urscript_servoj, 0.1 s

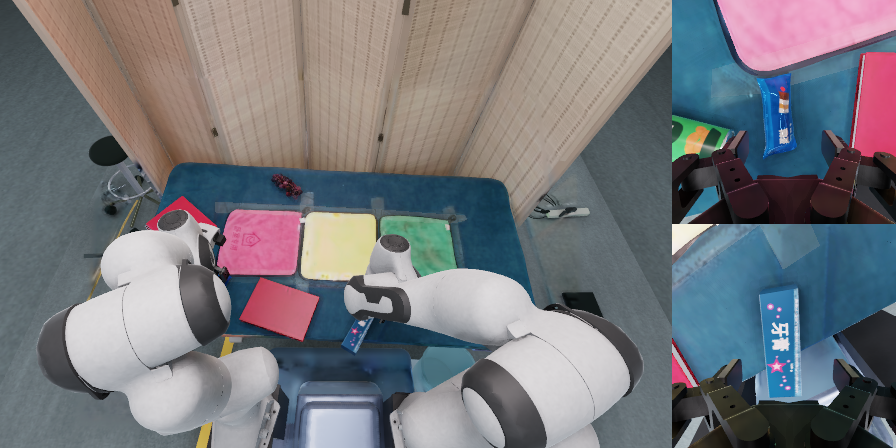R joints 30 -14 -2 -166 15 144 0, 266 -82 113, -18 8 -98, -48 -88 2, 80. L joints 25 -8 1 -161 -1 153 -5, 340 412 118, 1 0 -100, -24 -97 0, 64. Camera -87 17 1123, 55 2 -84, 7 -100 2
servoj([0.5203, -0.2453, -0.0272, -2.8937, 0.2543, 2.5144, -0.0047]) # right
rq_move(15) # right
servoj([0.4374, -0.1477, 0.0141, -2.8063, -0.0125, 2.6668, -0.0805]) # left
rq_move(63) # left

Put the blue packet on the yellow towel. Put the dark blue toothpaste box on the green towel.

servoj([0.5510, -0.1912, -0.0370, -2.8771, 0.3094, 2.5466, -0.0735]) # right
servoj([0.4522, -0.0858, 0.0175, -2.7847, -0.0061, 2.6997, -0.1283]) # left
